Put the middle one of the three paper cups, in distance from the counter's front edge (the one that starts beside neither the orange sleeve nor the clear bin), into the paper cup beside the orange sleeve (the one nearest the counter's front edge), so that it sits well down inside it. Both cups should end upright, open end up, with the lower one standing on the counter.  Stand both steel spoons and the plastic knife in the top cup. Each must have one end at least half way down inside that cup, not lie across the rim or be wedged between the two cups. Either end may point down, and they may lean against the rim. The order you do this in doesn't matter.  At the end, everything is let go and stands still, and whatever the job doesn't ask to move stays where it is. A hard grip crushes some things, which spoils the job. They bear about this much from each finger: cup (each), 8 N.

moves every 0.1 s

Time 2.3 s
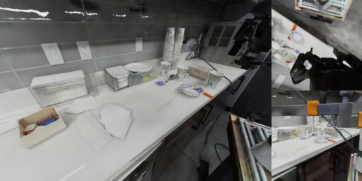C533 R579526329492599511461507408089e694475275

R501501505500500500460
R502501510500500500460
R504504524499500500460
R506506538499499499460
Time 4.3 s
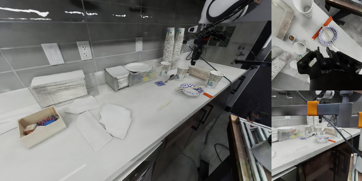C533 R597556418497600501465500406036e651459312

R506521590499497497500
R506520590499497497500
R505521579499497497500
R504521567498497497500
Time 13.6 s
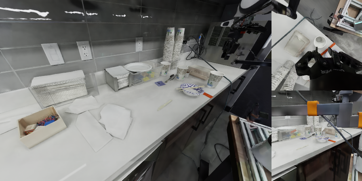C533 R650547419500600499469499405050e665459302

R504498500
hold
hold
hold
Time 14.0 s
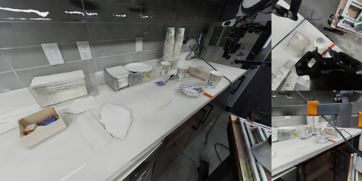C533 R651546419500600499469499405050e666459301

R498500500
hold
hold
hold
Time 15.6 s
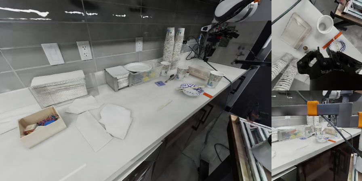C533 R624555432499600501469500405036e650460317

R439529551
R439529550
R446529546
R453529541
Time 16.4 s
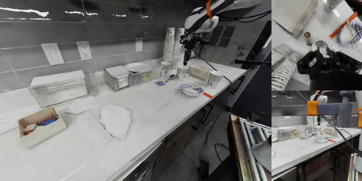C533 R601567449502600501469501405036e628470335

R495511509
R496509507
R496507507
R496507506
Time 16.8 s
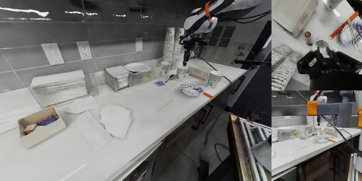C533 R601568450502600501468501405036e628470336

R496507506
R497507505
R498506504
R499503502
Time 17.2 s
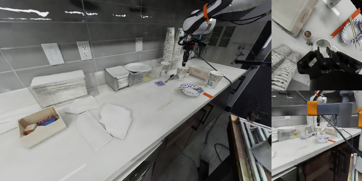C533 R600570451500600500467500406036e627471338

hold
R500498499
R500498497
R501498497
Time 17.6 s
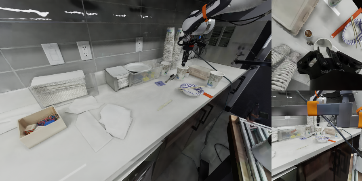C533 R600570452500600500468500405036e626472339

R501499496
R501499496
R501499497
R501499497
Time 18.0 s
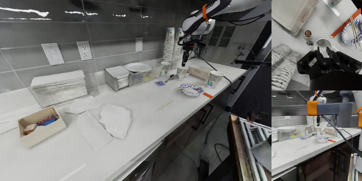C533 R600570452500600499468499405036e626472339

R501498498
R500498498
R500498498
R500498499
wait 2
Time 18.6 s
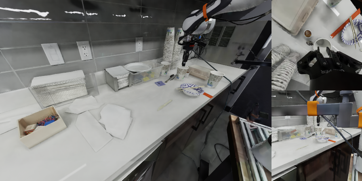C533 R600569451500600499468499405036e627472338

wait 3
R501504499
R501506499
R501509499
R500512500
R500511501
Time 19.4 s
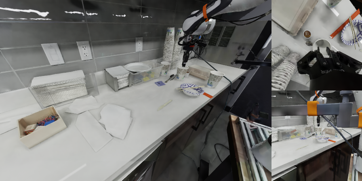C533 R600570450500600498468499405036e627472338

R499512502
R499513504
R499513505
R499515506
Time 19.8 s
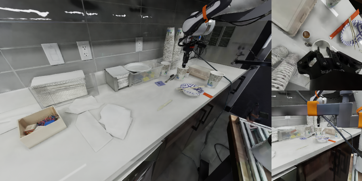C533 R600572449500600497468497405036e627472339

R499516507
R498514507
R498514508
R498514508
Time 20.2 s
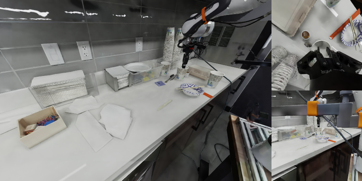C533 R600574449501600497468497405036e626472339

R499512508503500500514
R499511508503500500514
R499509508503500501512
R499508508
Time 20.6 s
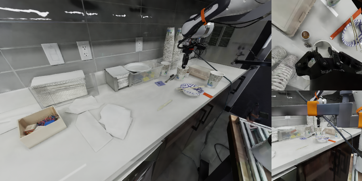C533 R600575449501600497468497405050e626473339

R499507508
R499507507
R499507506
R499505504
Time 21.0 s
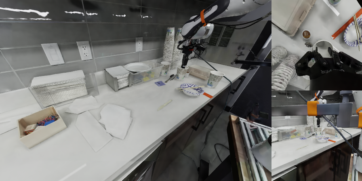C533 R600576451500600499468499405050e626473340

R499503502
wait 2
R500501500
R500503500
R500506500
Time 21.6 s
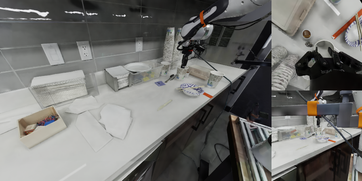C533 R600577451500600499468499405050e625473340

R500509500
R500508500
R500508500
R500508500
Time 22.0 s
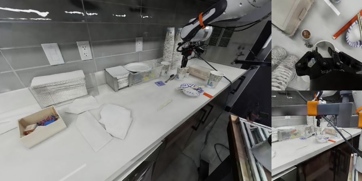C533 R600580451500600499468499405050e625474341

R500507499
R501508499
R501509499
R500500500
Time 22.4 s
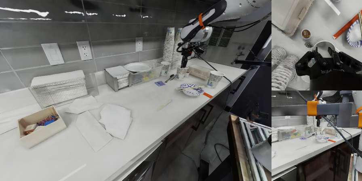C533 R600580452499600500468500405050e625474341

hold
hold
hold
R500501500
R500502500
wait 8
R501500500
R501498500
R501493500
R501488500
R501482500
R501477500
R501477499
R502479498
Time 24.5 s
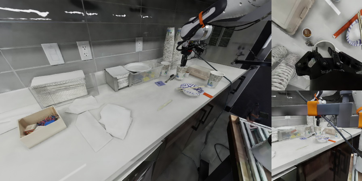C533 R599578453499600500468500405050e625474341

R503483496
R504486495
R504487495
R504487495
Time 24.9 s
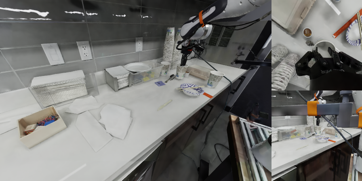C533 R599577453499600500469500405050e625474341

R504487495
R504489495
R503492496
R502496497
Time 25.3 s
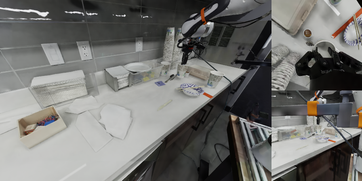C533 R599573452500600499468499405050e626473340

R501500498
R500503498
R500504499
R500503499
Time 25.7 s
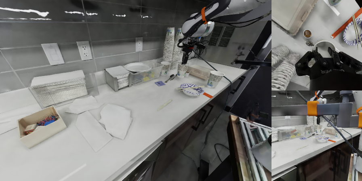C533 R600573452500600499468499405050e626473340

R499503499
hold
hold
hold
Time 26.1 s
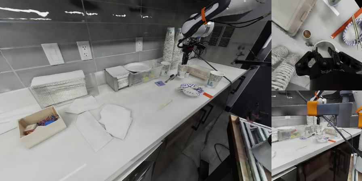C533 R600574451500600499468499405050e626473340

hold
hold
R500500502
R501500502
R500500502
R500500502
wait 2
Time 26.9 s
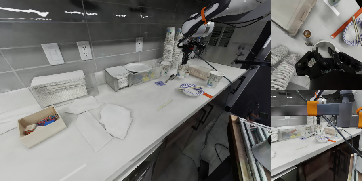C533 R600574451500600499468499405050e626472339

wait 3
R501497500
R501493500
R503481498
R505469496
R510451492
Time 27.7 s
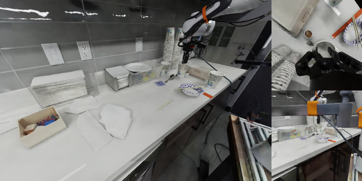C533 R601570452500600501468501405050e628471338

R515438487
R523431480
R529429475
R537436469
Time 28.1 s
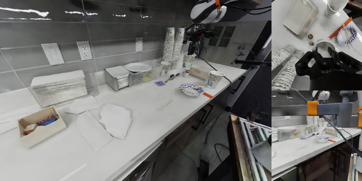C533 R607552449500600502468502405050e634466332

R542444465
R549461459
R553475455
R557491451497499501500
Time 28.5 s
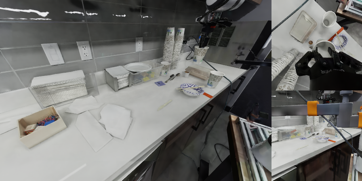C533 R622540441501600502467502406050e645462322

R559501449497499501500
R558509449497498502500
R555513451498498502500
R547513458500497502500
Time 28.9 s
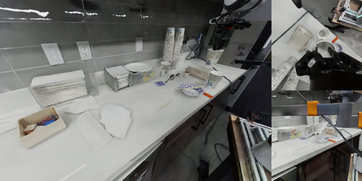C533 R640543428502600498465499406050e656459312

R539512465501497502500
R527508474502497502500
R519504481502497502500
R510500489501497502500
